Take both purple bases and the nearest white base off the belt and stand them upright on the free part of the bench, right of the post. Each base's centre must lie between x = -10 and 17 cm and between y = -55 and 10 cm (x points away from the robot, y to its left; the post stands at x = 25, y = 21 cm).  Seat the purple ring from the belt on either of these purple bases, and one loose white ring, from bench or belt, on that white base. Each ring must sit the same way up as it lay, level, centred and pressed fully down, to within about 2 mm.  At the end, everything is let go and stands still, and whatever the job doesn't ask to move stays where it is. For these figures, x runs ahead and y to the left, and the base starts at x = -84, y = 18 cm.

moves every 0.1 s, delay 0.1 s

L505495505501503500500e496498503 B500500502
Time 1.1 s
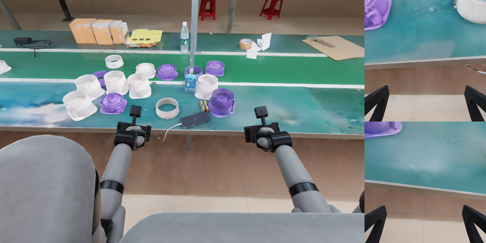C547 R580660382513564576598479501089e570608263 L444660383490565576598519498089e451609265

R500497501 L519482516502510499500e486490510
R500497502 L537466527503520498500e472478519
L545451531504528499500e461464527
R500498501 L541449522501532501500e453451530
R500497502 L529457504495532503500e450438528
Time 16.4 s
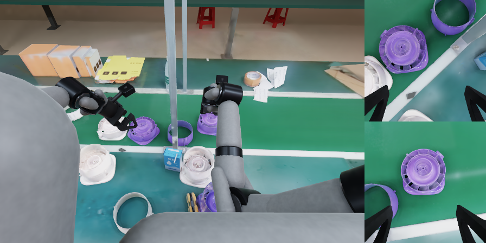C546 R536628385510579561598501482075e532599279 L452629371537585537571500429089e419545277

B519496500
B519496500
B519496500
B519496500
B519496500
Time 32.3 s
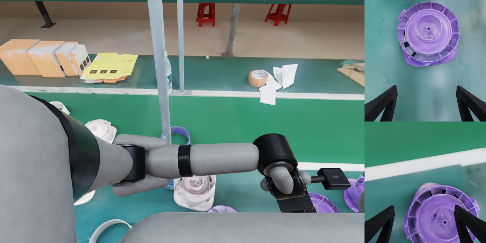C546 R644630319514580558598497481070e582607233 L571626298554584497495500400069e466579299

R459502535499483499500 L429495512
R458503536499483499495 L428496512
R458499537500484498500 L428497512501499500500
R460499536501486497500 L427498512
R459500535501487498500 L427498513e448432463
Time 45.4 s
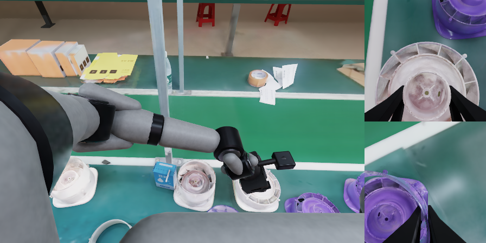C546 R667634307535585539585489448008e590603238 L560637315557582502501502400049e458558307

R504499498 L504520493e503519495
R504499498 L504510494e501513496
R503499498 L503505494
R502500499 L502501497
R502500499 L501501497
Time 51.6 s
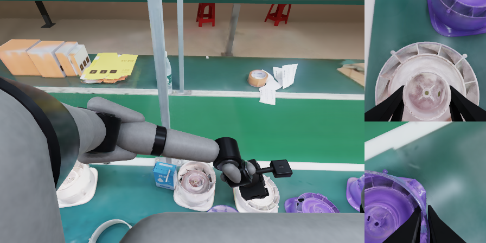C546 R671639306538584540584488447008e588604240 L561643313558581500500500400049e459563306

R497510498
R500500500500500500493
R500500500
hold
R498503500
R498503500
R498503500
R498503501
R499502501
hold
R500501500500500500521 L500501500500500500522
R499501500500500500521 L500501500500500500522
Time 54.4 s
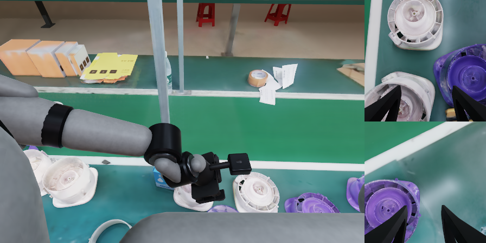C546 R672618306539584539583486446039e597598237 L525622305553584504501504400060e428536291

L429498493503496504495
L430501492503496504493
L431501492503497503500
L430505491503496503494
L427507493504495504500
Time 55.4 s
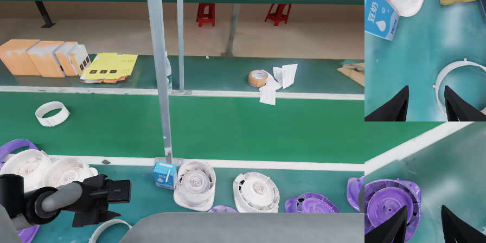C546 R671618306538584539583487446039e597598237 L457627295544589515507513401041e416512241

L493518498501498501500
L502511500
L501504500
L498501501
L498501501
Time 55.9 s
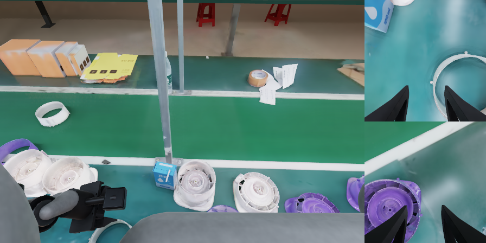C546 R671618306538584539583487446039e597598237 L455632294543589516508514401041e415514245

L498501501
L498501501
L498501501
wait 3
L499513498
L498526496
L501537493
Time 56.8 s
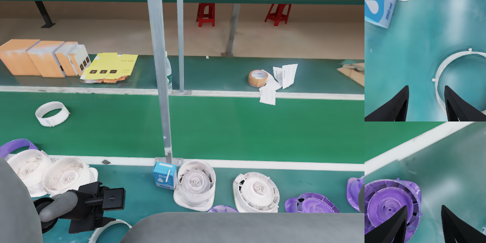C546 R671618306538584539583487446039e597598237 L454634294542589518509516402041e415515246

L504541494
L505533497
L506524497e496523513
L506512500499501498484e496514503
L504505496499501499484
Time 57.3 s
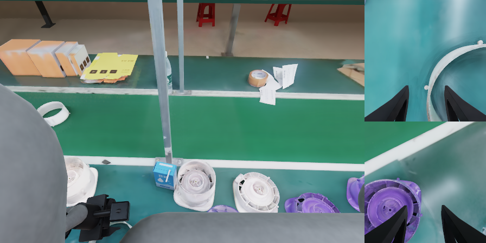C546 R671618306538584539583487446039e597598237 L453650294542589518508516402037e413526260

L501502493498500500493
L502500497
L503500498
L503500498
L502501498499501499474
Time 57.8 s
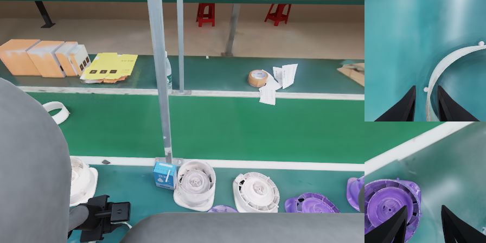C546 R671618306538584539583487446039e597598237 L454651293542589517508515401025e412527260

L501501499500500499474
L500501499500500500488
L500501499500500500494
L500501500500500500494
L500501500500500500494
L500491500
L500482500
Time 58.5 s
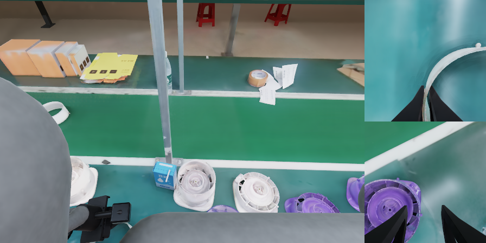C546 R671618306538584539583487446039e597598237 L454651292543589516508514401006e413527259

L500471502
L498465504
L497469503
L497475504
L499487502
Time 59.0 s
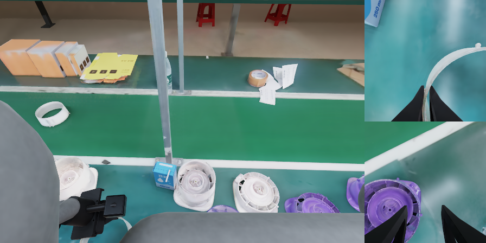C546 R671618306538584539583487446039e597598237 L454637292543589516508514401006e414517248

L500495502
hold
hold
L504491506
L509481512500501500494
L523473520501502500494
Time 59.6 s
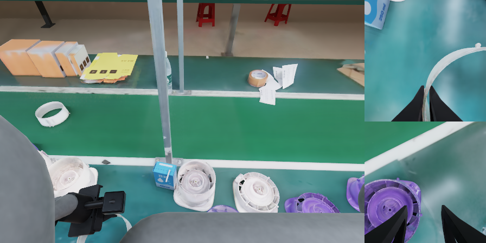C546 R671618306538584539583487446039e597598237 L455633292543589515507513401006e414515245

L533470525501502500494
L549472524501504499494
L554477521501505500494
L562482517500506499494
L563485516500506499494
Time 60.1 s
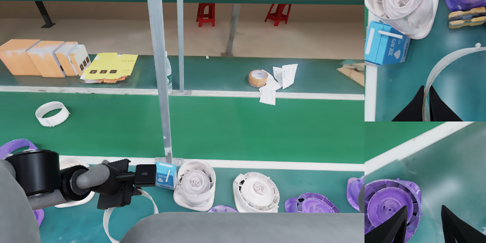C546 R671618306538584539583487446039e597598237 L474621303543590513503514401006e415514248

L564489516501505499494
L566492514500505499494
L567496513499503499494
L567497514
L567500512500500499494e536529565
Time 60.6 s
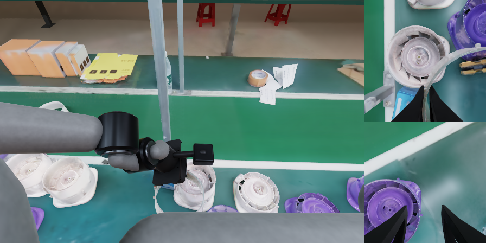C546 R671618306538584539583487446039e597598237 L505615312543590512498514401006e420523276

L564503515500499500494e543531560
L566503516500498500494
L567504517501497499494
L565510512499497499494
L565510513499497499494
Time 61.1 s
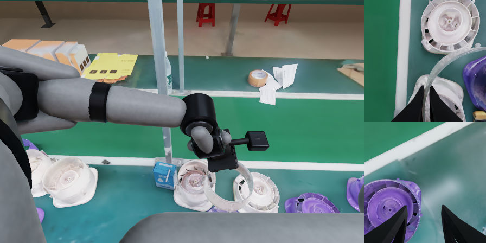C546 R671618306538584539583487446039e597598237 L535617321541590514503514401006e441540301

L562513514
L559517511500498499494
L543520507e540532505
L532521505e529529500
L516522500
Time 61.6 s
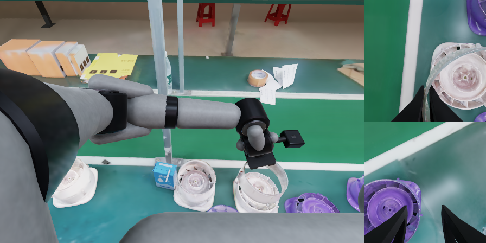C546 R671618306538584539583487446039e597598237 L559625328541590516507514401006e464555310

L506521499
L504511497
L505503498
L504499499
L504499499
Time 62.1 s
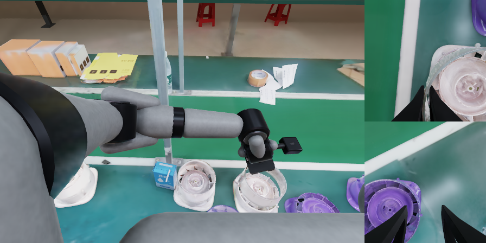C546 R671618306538584539583487446039e597598237 L562632328540590516508514401006e467560309

L504499499
L504500499
L502500499
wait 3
L501503499
L502507499
L502512500
L500515499e501515496
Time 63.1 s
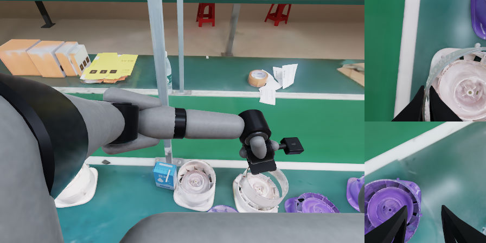C546 R671618306538584539583487446039e597598237 L563633328541590516508514401006e468561309

L500513500e500515496
L500511501
L498507502
L496505500
L497505499
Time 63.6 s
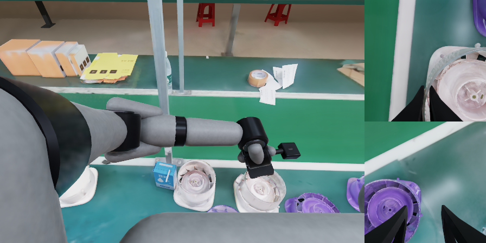C546 R671618306538584539583487446039e597598237 L563638327541590515507513401006e468565307

L499505497
L501506497e500513496
L502506499e502514496
L501506501
L500506504
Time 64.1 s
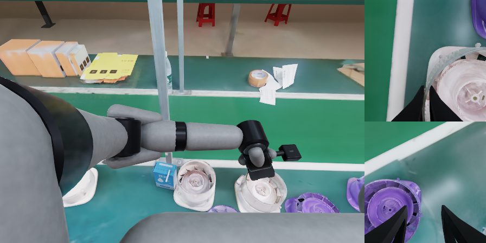C546 R671618306538584539583487446039e597598237 L564639327542589515507514401006e468568306

L497505504
L493505503
L494504502
L495504502
L495506502e497506498
L495507502
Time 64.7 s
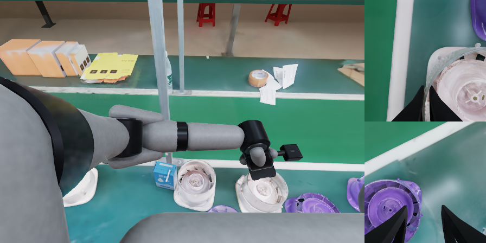C546 R671618306538584539583487446039e597598237 L565639327543589515506513401006e469569306

L500500500500500500494
L500500500
hold
L499502500
L498502500
L498502500
L498502500
L498502501
L498502501
L499502500
L499502500
L498502500
L498502500500500500523
L498502500500500500523
L498502500500500500518
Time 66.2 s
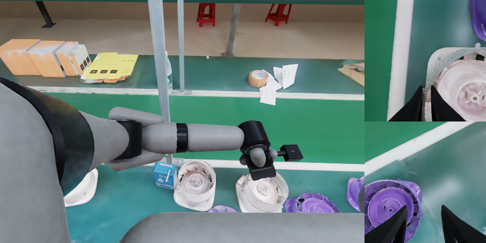C546 R671618306538584539583487446039e597598237 L565639327543589515506513401017e469569306

hold
hold
hold
hold
L500486501
L500472501
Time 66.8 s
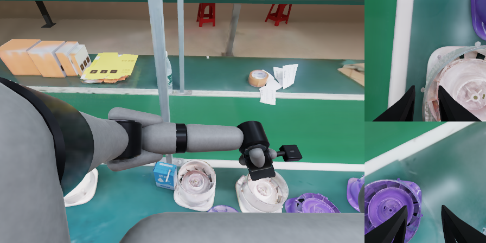C546 R671618306538584539583487446040e597598237 L565639326543589515506513401027e468569306

L500458502500500500509
L498454503501499501509
L498463504502499501509
L499474503502500501505
L497489502
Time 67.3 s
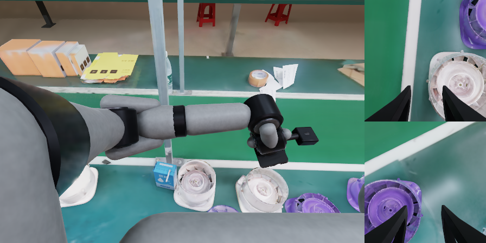C546 R671618306538584539583487446040e597598237 L565620326544589514506512401037e467564308

L498495502e500504499
L498500503e500505499
hold
hold
hold
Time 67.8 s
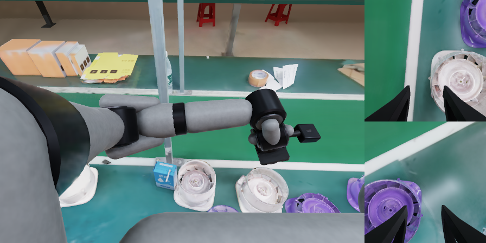C546 R671618306538584539583487446040e597598237 L565618327543589515506514401038e467564308

hold
hold
hold
hold
hold
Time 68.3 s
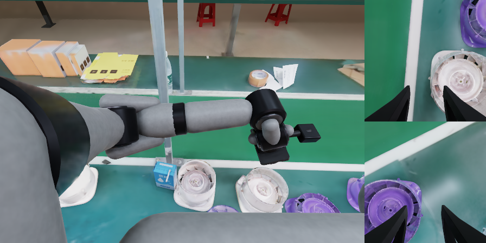C546 R671618306538584539583487446040e597598237 L565618327543589515506514401038e467564308

hold
hold
hold
hold
hold
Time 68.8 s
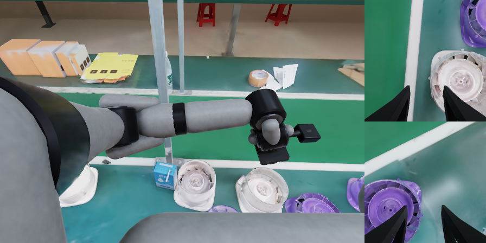C546 R671618306538584539583487446040e597598237 L565618327543589515506514401038e467564308

done
